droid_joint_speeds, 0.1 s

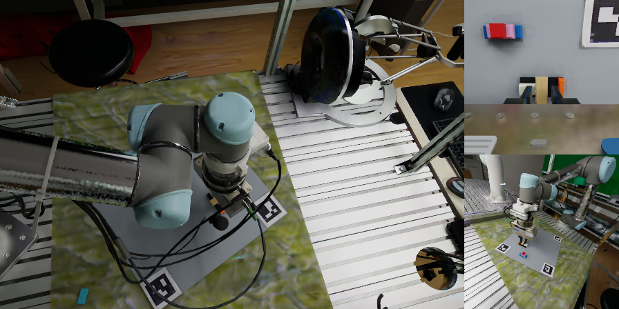R joints -11 -74 98 -115 -89 -35, 580 3 39, 0 0 -100, 40 -92 0, 25. Camera 494 -272 812, 16 44 -88, 97 -22 7

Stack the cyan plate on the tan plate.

[-0.03, -0.10, -0.03, 0.13, 0.00, -0.13, 0.76]
